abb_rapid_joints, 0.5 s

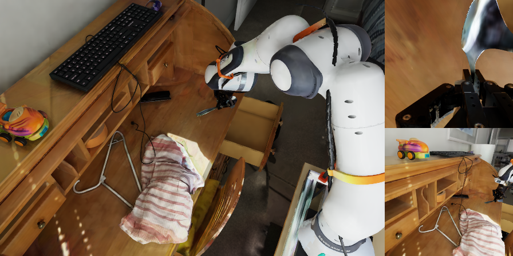R joints -31 38 -6 -109 26 152 -120, 525 -385 52, 17 3 -98, -86 49 -13, 10. Camera 236 414 963, 29 -54 -79, -88 -47 0
MoveAbsJ [-30.8,38.2,-6.2,-108.9,26.1,151.9,-119.8], vmax, fine, tool0;
g_MoveTo 10.2;

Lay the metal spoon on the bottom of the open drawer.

MoveAbsJ [-44.0,32.9,-4.1,-122.2,25.5,155.0,-145.6], vmax, fine, tool0;
g_MoveTo 0.0;
